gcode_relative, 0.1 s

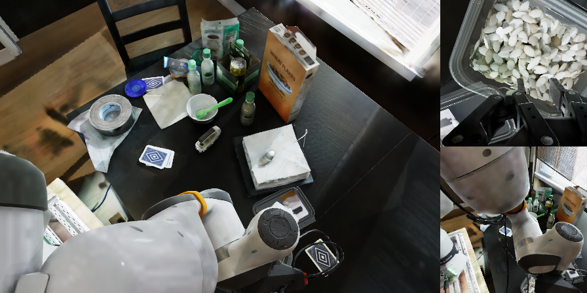R 356 -309 85, 0 1 -100, -73 68 1, 35. Camera 233 -298 901, 33 29 -90, 66 -75 -1

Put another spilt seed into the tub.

G91 G1 X5.2 Y18.3 Z1.2 A-0.1 B0.0 C4.4 S34.6
